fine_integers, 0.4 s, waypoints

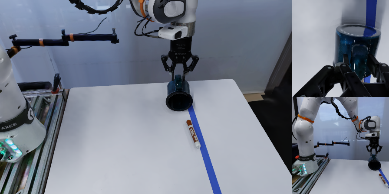R 547 179 122, -1 -18 -98, 99 -13 2, 38. Camera 357 -480 650, 7 73 -68, 100 -10 0
54729,17921,12233,22603,19755,-1934,3845

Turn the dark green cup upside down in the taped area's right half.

55605,16511,12471,19115,16174,-8074,3803
